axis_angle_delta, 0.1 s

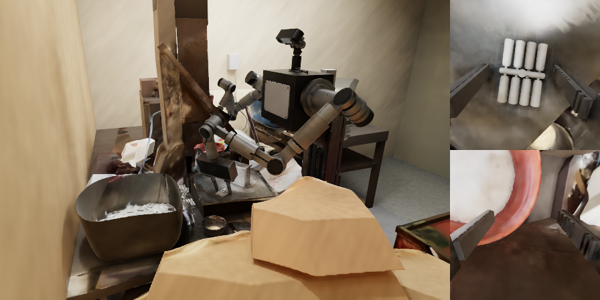R 309 -412 120, 54 -1 -84, 84 -1 54, 63. L 378 105 31, -30 -22 -93, -60 80 0, 62. Camera 748 1148 617, -32 -88 -34, -94 34 0

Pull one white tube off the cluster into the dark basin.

right rotation: 0.74 -0.67 -0.03 0.1; gripper: 6.3
left position: 0.0 0.0 0.0; gripper: 6.2
